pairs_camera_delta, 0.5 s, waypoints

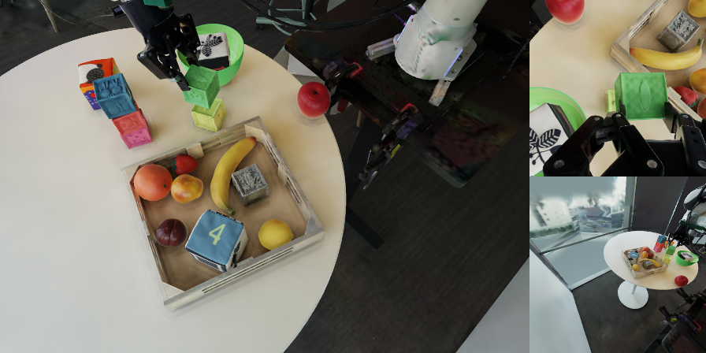R -140 -190 663, 39 66 65, -41 75 -52, 47. Camera 648, 0 -45 -89

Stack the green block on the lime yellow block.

position x=-11 y=+9 z=-2 rotation rx=-0.3 ry=+0.4 rz=-1.2 grip=-40
